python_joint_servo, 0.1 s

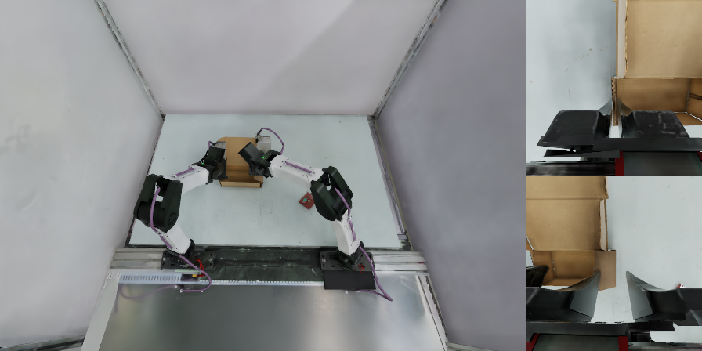R joints 49 120 96 -38 29 43, 366 22 92, 64 -1 -77, -2 -100 0, 53. L joints -18 97 52 -8 -10 -13, 372 208 45, 62 -1 -78, -3 -100 0, 8. Camera -179 2 985, 50 2 -87, 1 -100 -1
right.servo_j([0.850, 2.098, 1.680, -0.666, 0.504, 0.751])
right.gripper.move(0.053)
left.servo_j([-0.320, 1.695, 0.900, -0.137, -0.180, -0.227])
left.gripper.move(0.008)

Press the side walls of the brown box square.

right.servo_j([0.858, 2.157, 1.698, -0.654, 0.511, 0.769])
left.gripper.move(0.001)
